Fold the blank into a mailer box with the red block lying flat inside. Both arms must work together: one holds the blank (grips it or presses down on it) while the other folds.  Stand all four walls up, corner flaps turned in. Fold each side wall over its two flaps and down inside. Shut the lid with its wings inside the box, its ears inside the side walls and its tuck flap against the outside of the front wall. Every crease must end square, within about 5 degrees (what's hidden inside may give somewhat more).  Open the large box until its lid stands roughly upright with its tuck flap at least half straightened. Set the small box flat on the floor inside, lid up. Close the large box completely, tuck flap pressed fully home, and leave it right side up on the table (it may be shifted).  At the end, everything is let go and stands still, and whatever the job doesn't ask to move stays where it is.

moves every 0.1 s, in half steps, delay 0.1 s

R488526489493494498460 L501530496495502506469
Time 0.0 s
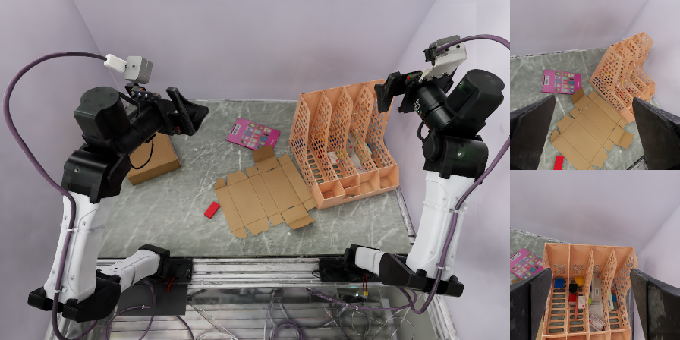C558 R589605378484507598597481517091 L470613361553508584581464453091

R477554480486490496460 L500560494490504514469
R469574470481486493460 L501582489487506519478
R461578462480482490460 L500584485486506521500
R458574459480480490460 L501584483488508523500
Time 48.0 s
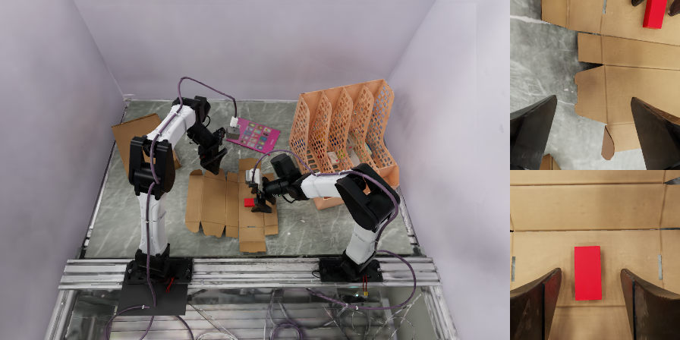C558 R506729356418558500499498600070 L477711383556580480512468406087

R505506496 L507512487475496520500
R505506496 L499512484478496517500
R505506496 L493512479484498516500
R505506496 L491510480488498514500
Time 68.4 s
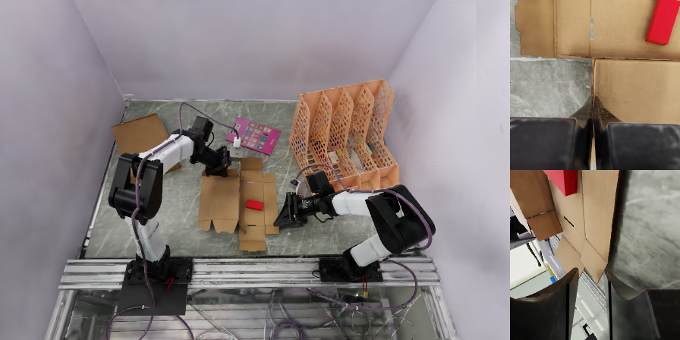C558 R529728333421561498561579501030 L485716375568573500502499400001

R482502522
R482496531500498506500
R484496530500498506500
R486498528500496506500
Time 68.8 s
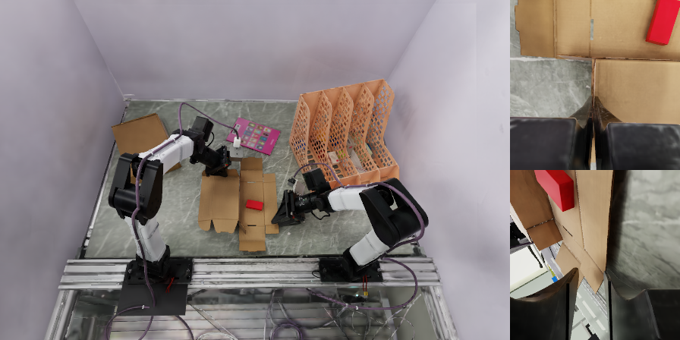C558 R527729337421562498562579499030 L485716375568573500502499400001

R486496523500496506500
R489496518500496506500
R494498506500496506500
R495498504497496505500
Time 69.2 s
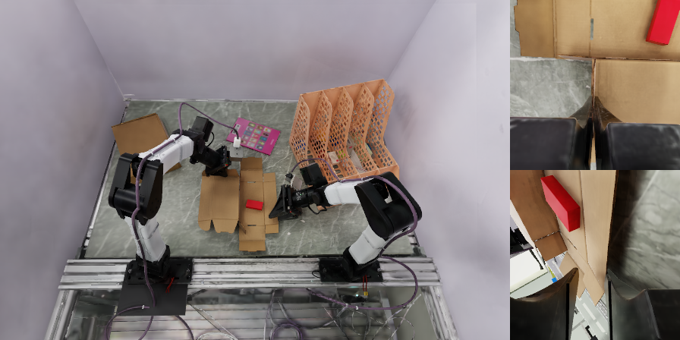C558 R525729341421561499561579500030 L485716375568573500502499400001

R494500506497496505500
R493500511497496505500
R493500511497494505500
R494500502497494505500
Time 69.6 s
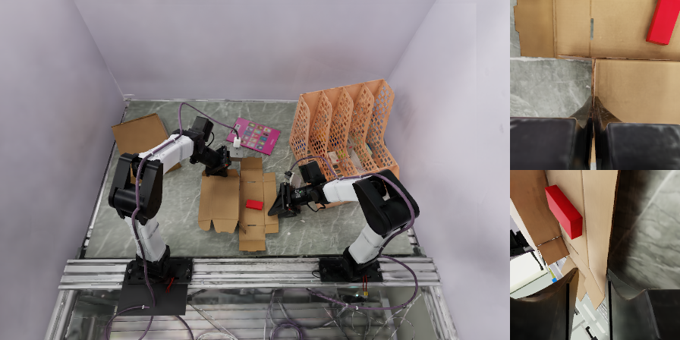C558 R524729344421561499561579500030 L485716375568573500502499400001

R497500497497494505500
R499500490497494505500
R499500490497496505500
R499500490497496505500
R499500490497496505500
R499500490497496505500
R499500490497496505500
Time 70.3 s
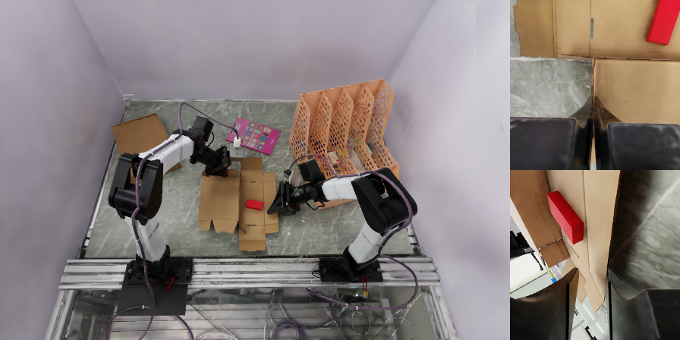C558 R524729345421561499561579500030 L485716375568573500502499400001

R499500492497496505500
R500500494
R501500496
hold
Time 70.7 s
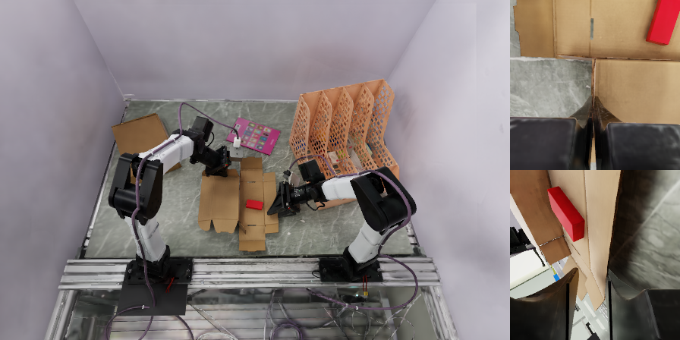C558 R524728344420560497560580500030 L485716375568573500502499400001

hold
R499504498501500496470
R497508499501500491470
R497508499499500492482
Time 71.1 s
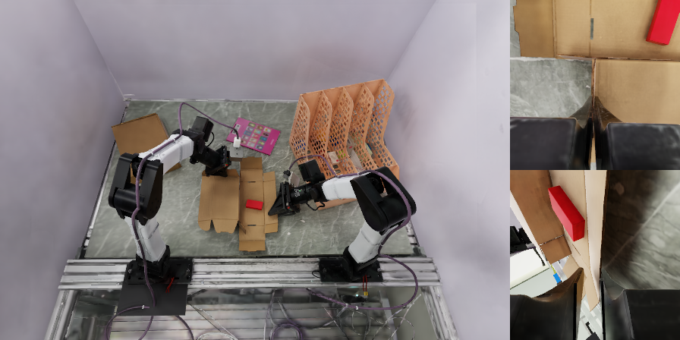C558 R523728344420559496559581500010 L485716375568573500502498400001

R501506502501502491500
R501506502501502491500
R501506502501502491500
R500506500501502491499
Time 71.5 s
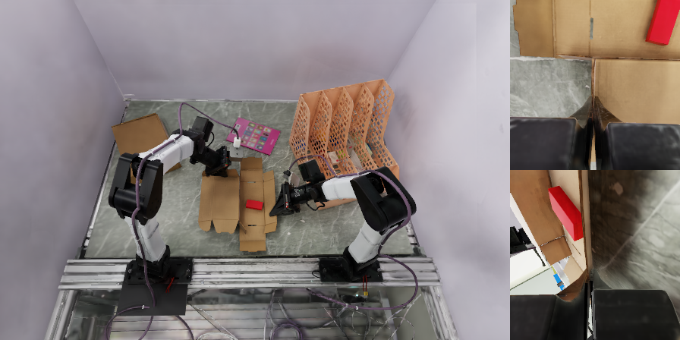C558 R523728344420559496559580500001 L485716375568573500502498400001

R501504502500502494499
hold
hold
R499498503500500487499
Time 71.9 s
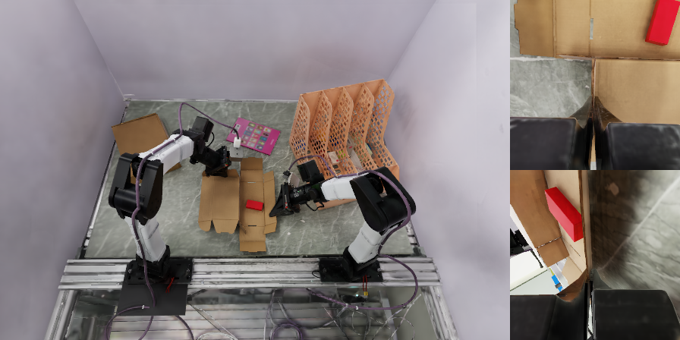C558 R523729344421561497561579500001 L485716375568573500502498400001

R496496501502500479499
R494494502501500464499
R494492502503500455499
R492492502503500449499
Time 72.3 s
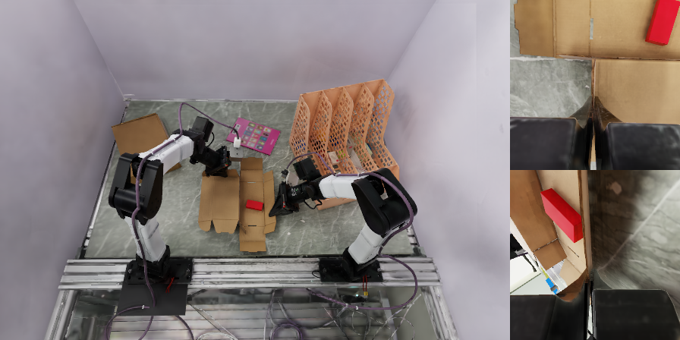C558 R523729344429570496570571500002 L485716375568574500502498400001

R494494502502502447499
R494494502502502447499
R494494502503502449499
R494498502503502449499
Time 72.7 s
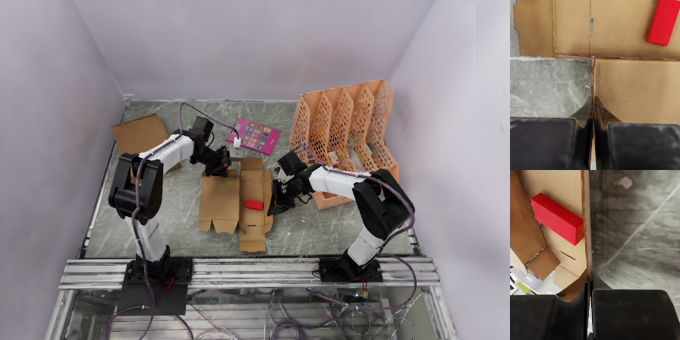C558 R522727344451587497587550501001 L485716375568574500502498400001

R494504502501502451499
R494504502501502451499
R494504502501502451499
R494504502501502456499
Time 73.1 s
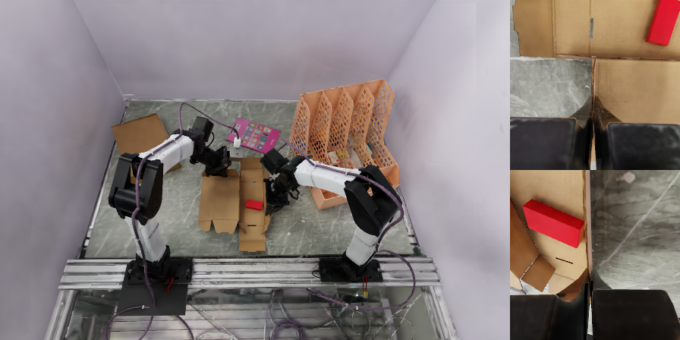C558 R520726344471596497596529502001 L485716375568574500502498400001

R494506502502502460499
R497506503502502474499
R499506503501502485499
R501504502
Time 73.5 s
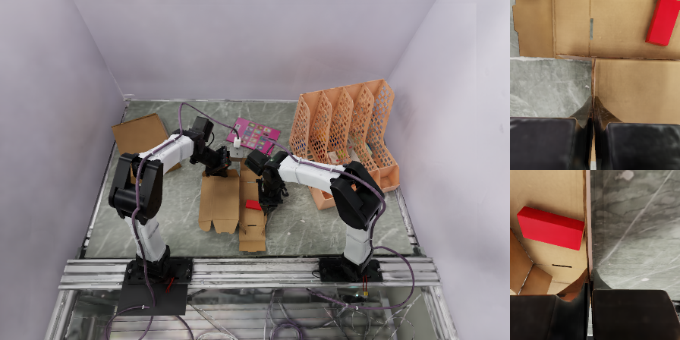C558 R519726344492600498600508502001 L485716375568574500502498400001

R501504502
R499504503
R499504503
R499504503
R501504502
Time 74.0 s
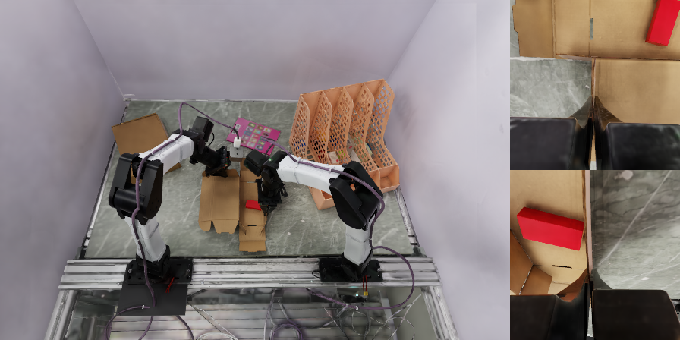C558 R519726344493600498600507502001 L485716375568574500502498400001

R500504500
hold
hold
hold
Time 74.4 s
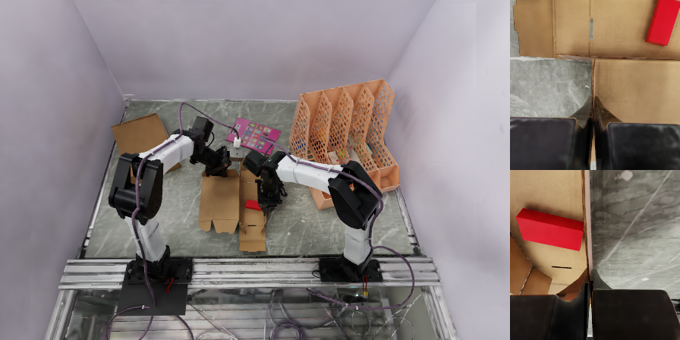C558 R519726344494600498600506502001 L485716375568574500502498400001

hold
R500496500499500504523
R503492501499500504523
R502486499499500509520
R502482499500500513500
R500482500500500513500
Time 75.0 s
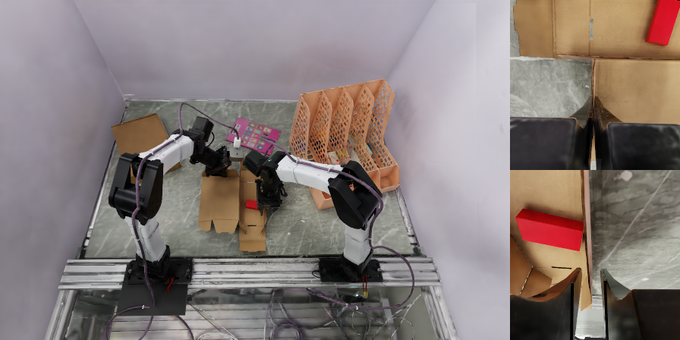C558 R519727344494600498600506502023 L485716375568574500502498400001

R499482498500498513500
R499484498500500513500
R499484498499500511500
R500484500499500511500
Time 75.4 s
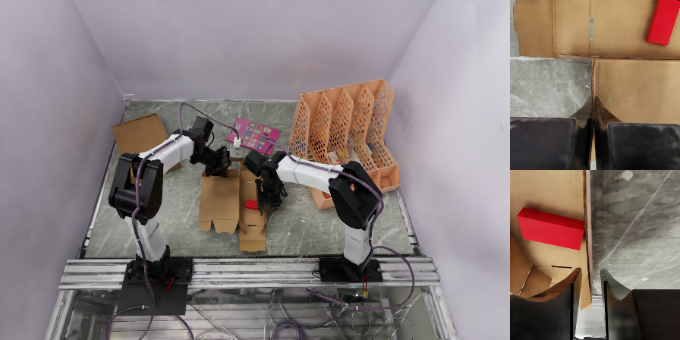C558 R519726344494600498600506502023 L485716375568574500502498400001

R500484500499500511500
R500486500501500510500
R499492498500500506500
hold
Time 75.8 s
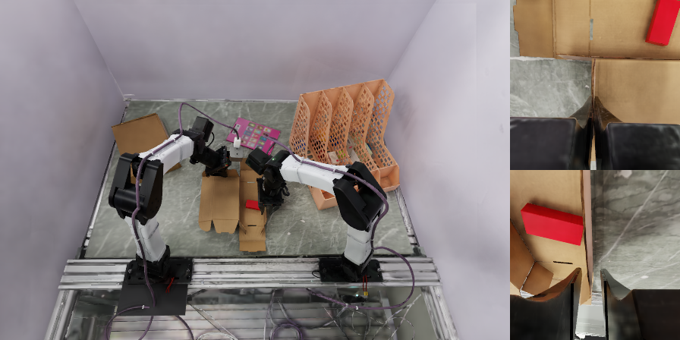C558 R519724344490599498599510502023 L485716375568574500502498400001

hold
R500504500
R502504499
R503504501
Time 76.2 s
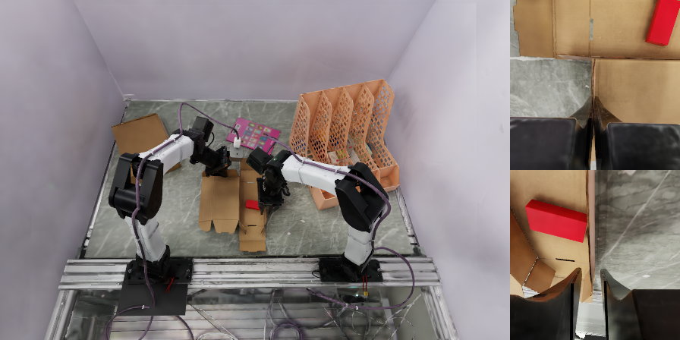C558 R519724343489599498599512502023 L485716375568574500502498400001

R503504501
R502504499
R502504499
R502504499
R502504499
R502504499
R502504499
R502504499
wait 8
R494500500501500508500
R487500500501500516500
R485500500501500516500
